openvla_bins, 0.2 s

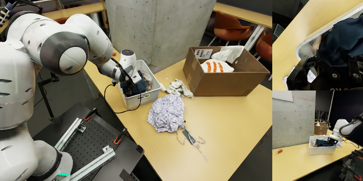R -39 0 961, 1 59 81, 16 -80 58, 63. Camera 866, 0 -66 -75

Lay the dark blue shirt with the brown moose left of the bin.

126 122 122 128 128 128 65
